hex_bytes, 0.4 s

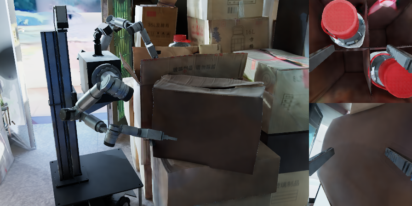R 77 699 1382, 86 37 36, -48 35 80, 92. L 32 468 1995, 41 91 8, 15 2 -99, 92. Camera 1395, 0 34 94, 100 0 0

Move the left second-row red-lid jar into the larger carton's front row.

8008008008008008000009076238ED8E2877609000
